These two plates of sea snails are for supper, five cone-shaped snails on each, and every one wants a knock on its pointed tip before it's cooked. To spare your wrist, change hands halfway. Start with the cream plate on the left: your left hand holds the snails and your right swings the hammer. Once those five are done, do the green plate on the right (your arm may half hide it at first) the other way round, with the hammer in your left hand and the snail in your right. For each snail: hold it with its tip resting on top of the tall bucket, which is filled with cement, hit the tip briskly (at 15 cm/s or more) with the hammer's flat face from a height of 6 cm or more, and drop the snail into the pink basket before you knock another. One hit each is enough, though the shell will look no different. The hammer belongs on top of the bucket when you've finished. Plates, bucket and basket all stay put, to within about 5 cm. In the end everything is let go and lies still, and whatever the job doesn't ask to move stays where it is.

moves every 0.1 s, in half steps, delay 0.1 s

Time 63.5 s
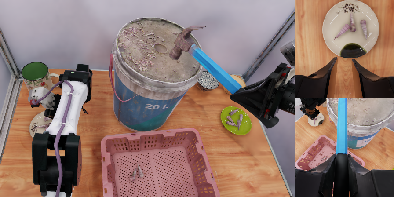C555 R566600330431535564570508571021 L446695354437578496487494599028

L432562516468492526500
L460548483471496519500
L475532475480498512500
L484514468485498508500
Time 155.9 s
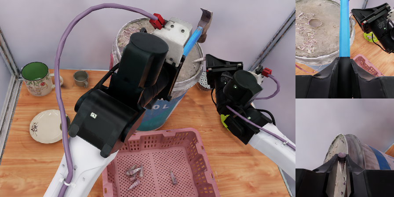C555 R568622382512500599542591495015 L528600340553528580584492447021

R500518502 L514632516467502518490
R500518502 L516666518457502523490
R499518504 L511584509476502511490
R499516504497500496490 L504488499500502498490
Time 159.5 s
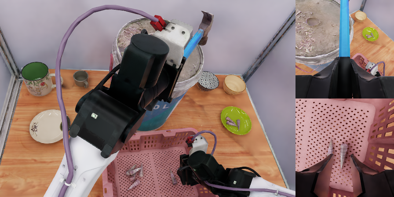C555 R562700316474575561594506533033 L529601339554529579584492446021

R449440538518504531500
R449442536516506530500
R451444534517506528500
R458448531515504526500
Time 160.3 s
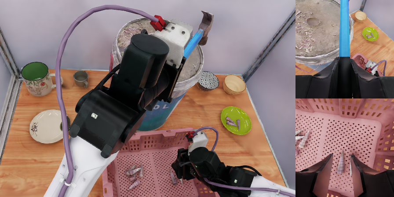C555 R556694320465567566593515533034 L529601339554529579584492446021

hold
R504502501
R504502501
R504502499
R504502499
hold
R502502498
R502502498
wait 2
R526484499497502494500
R548466500492504487500
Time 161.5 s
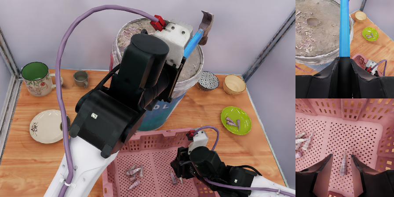C555 R555693320465566566593516533034 L529601339554529579584492446021

R561448510490508487500
R566440516490508485500
R570458519488508482500
R574474519484508480500
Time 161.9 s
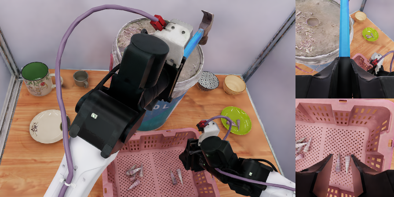C555 R561682324469567568595515528034 L529600339554529579584492446021

R592486536480514481500
R606488552480518483500
R618506569480524485500
R621526576478526485500
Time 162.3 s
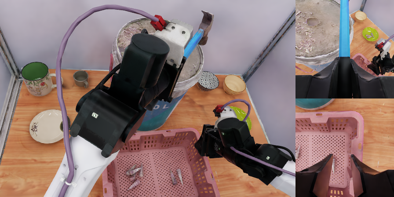C555 R575675333481571568598512515034 L529601340554529579584491446021

R618550573476524485500
R614560571473522487500
R612562571473520491500
R612560575473518493500
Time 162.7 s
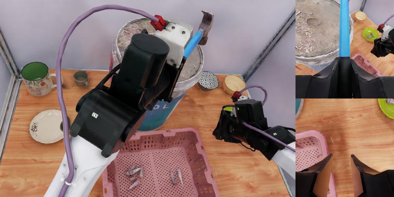C555 R595679346498578563600507495034 L529601340554529579584491446021

R611562577470514496500
R609566576466510498500
R605568578464506501500
R603570576461502503500
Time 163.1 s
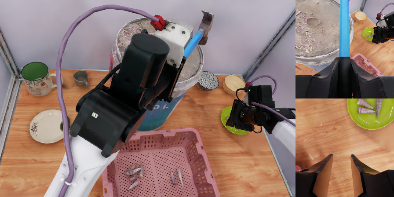C555 R615686361508585553598503481034 L529601340554529579584491446021

R600574573461498505500
R598578569461496509500
R582580557462492511500
R567580543464490512500
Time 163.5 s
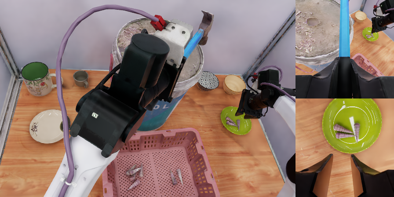C555 R632695378509591541597501476034 L529601340554529579584491446021

R542576517466486512500
R524572501468484512500
R506564483474488511500
R499560476481492510500
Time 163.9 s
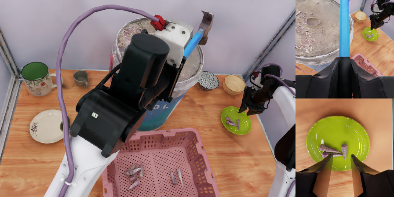C555 R641703386505595532598502479034 L529601340554529579584491446021

R495546473485494508500
R497540475487496506500
R497538475487496506500
R497538475487498506500
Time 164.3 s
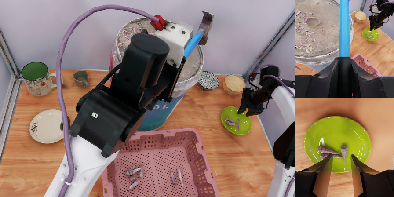C555 R641705386503595530598502482034 L529601340554529579584491446021

R497538475487498506500
R499538476487498506500
R499534478487498504500
R500526486492500503500
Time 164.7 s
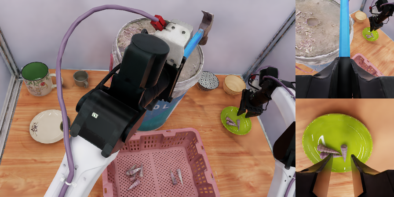C555 R641707385502596528598503482034 L529601340554529579584491446021

R499518490494500501500
R497508494
hold
hold
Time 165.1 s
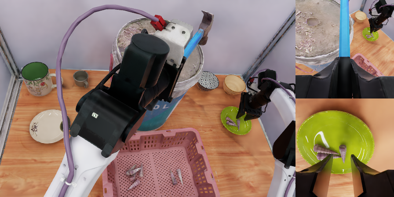C555 R641710383501597525598504482034 L529601340554529579584491446021

hold
R500504502500500500496
R501510506
R501508506
R501506508
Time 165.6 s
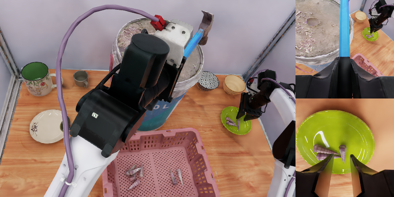C555 R641711383501597524598504482031 L529601340554529579584491446021

R501510508
R503514510
R503522510
R503528510
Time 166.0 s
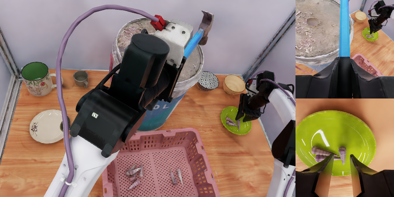C555 R641713382500597523598504482031 L529601340554529579584491446021

R503526510506500499500
R502522512508500499500
R502512514508500499500
R500508512506500499500
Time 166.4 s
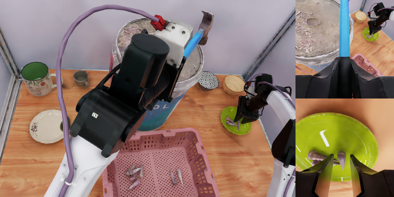C555 R641717382500597523598504482031 L529601340554529579584491446021

R500504512
R500502512506500499500
R500502512506500499488
R500504512506500499488
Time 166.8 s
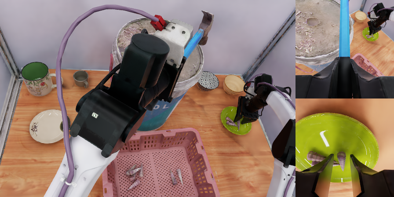C555 R641717382501597523598504482029 L529601340554529579584491446021

R500504512506500501491
R497502510
R495502509
R495502509
R495502509504500502481
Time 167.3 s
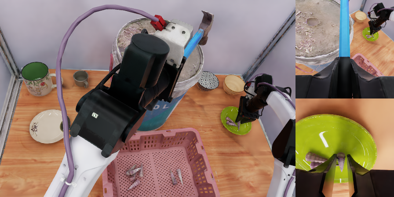C555 R642717382501597523598503482020 L529601340554529579584491446021

R495502509504500502481
R495502507504500502487
R495504507504500502487
R495502507504500502487
R495502505
R495502505
R495502505
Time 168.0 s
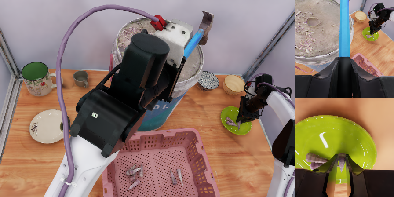C555 R642717383502597524598503482015 L529601340554529579584491446021

R495502505
R495502505
R495502505
R495502505
R495502505
R495502505
R495502505
R495502505
R495502505
R495502505
R495492507504500501490 L481494510504494501490
R497482510506500501490 L463490520506488499490
R497460510506500501490 L448488526506482499490
R497440510506500501490 L438490526506480499490
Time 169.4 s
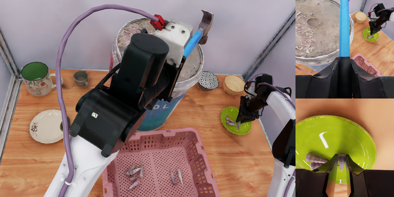C555 R642717383502597524598503482015 L528600340553528580584492447021

R490396513519506496490 L449494520504484501490
R488352513527512491490 L467498508502490500490
R484306512548524484490 L482498498
R478268511567536478490 L491498493
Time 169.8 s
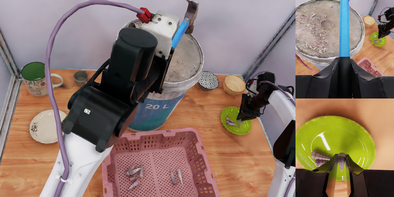C555 R641711384502596529598504480015 L522599344547526584588492453021

R469260504581542480490 L491498493
R466264512591546483490 L491500493
R465286508590548491490 L491500495
R466302502587548499490 L491500495
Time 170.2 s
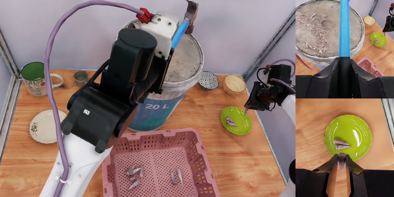C555 R634681382514580558595506468015 L522599344547526584588492453021

R458312497584546509490 L494498499
R455310490585542515490
R447306487586540523490
R443304485585536529490 L504504502
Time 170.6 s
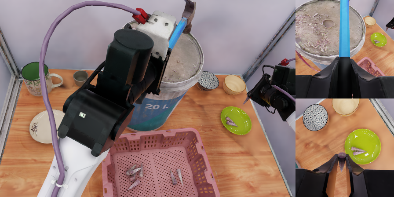C555 R625660381523557579588522459015 L520599343546526585589492454021

R436304484584532537490 L504504502
R432310483579530542490 L504504502
R421322484573524548490 L504502502
R413330483568518553490
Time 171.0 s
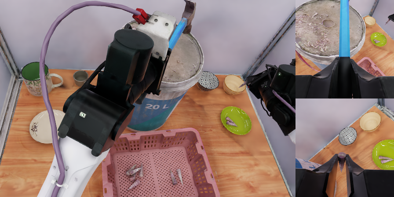C555 R611637379523530592579549464014 L520599343546526585588492454021

R399342487561512556490
R388342490557506558490
R384356495551502557490
R381382503542500554490
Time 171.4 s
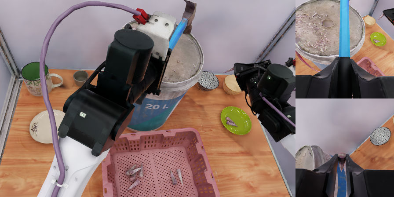C555 R591622378517513598566572479014 L520599343547526585588492454021

R402424506529500544490
R421446506522500537490
R451456502518504531490
R468456500519506527490
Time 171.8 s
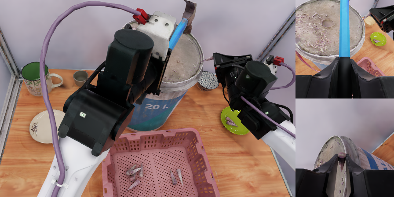C555 R572619380510507599553584489014 L520599343547526585588492454021

R482454498519506523490
R490460497518506520490
R499482496514508516490
R501506496509508511490
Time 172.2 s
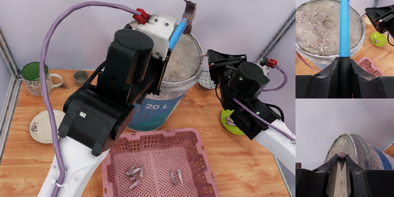C555 R567617381509502600546589494014 L520599343547526585588492454021

R501522494505506507490
R503520492503506504490
R507508493503506504490
R507506491
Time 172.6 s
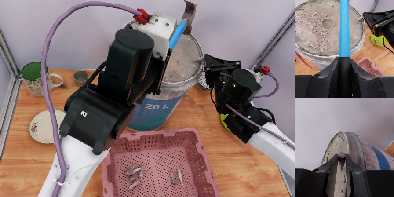C555 R567623382510501599544590495014 L521600344547527584588492454021

R507506489 L498494498
R507506489496504498490 L498494498
R507504489495504495490 L498496498
R507504489495504495490
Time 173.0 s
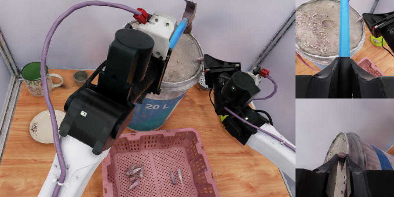C555 R567623382510499599541591497014 L521599344547526585588492454021

R507504489495504495490
R507504489495504495490
R507504489495504495490
R507504491495504495490
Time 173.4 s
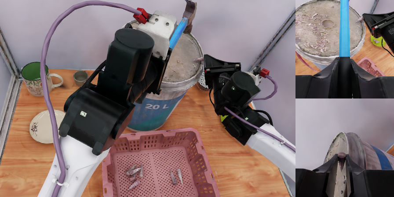C555 R567623381511499599541591496014 L521599344547526585588492454021

R505504493495502495490
R502504496497502496490
R502504500
R500504502
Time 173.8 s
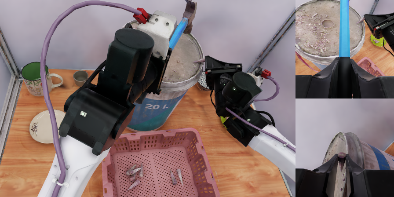C555 R568623380512500599542591495014 L521599344547526585588492454021

R500504502
R500504502
R500504502
R500504502
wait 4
R500508502 L517502490500504500490
R500512502 L535502480500510500490
R500514502 L546502474500514500490
